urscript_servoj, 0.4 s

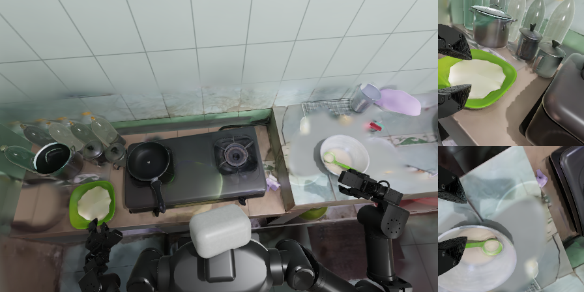R joints 48 -52 -74 -128 6 28 87, 307 -557 378, 46 2 -89, 80 -45 40, 51. L joints 49 5 50 -122 -33 -3 -33, 230 578 167, 76 29 -58, -38 -53 -76, 38. Camera 41 -1 1406, 41 -2 -91, -6 -100 0
servoj([0.8367, -0.9111, -1.2884, -2.2388, 0.1096, 0.4949, 1.5205]) # right
rq_move(113) # right
servoj([0.8490, 0.0926, 0.8649, -2.1285, -0.5709, -0.0498, -0.5710]) # left
rq_move(151) # left

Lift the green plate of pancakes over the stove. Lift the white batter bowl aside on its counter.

servoj([0.9439, -0.9941, -1.2776, -2.1356, 0.2265, 0.2706, 1.4617]) # right
rq_move(133) # right
servoj([0.8443, 0.0905, 0.6241, -1.9198, -0.8787, -0.0144, -0.1110]) # left
rq_move(180) # left
